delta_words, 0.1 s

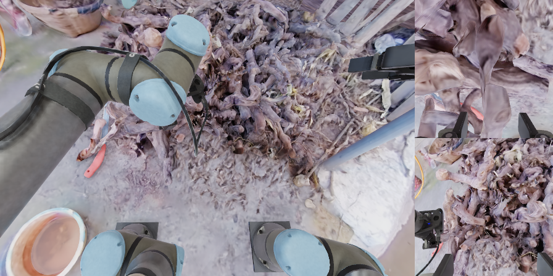R 281 222 256, -59 61 53, 81 49 33, 88. L -152 465 304, -38 92 3, 41 19 -89, 57. Camera 803, 1 89 45, 100 -1 0

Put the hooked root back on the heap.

R right 0 tipaway 0 L right 5 up 9 near 1 tipaway 0
